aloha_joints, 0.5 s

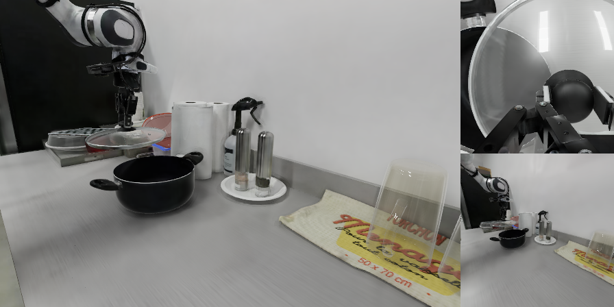R joints 8 31 15 -93 -7 116 29, 607 228 228, -15 -1 -99, 6 100 -1, 47. Camera 265 -609 395, 67 68 -29, 72 -70 3
[0.131, 0.549, 0.257, -1.624, -0.128, 2.024, 0.505, 0.53]

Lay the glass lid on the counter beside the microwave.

[0.224, 0.591, 0.279, -1.612, -0.123, 2.038, 0.642, 0.08]
